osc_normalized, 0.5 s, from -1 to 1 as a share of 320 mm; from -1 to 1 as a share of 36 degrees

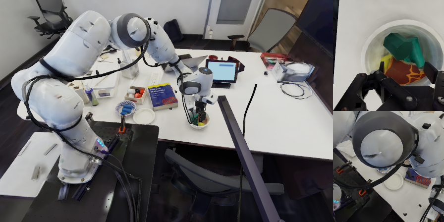R 340 -545 62, -4 -5 -100, 98 21 -5, 75. Camera -322 -387 850, 66 5 -75, 8 -100 0

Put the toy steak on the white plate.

[-0.003, -0.002, -0.031, 0.000, 0.000, 0.000, -0.70]
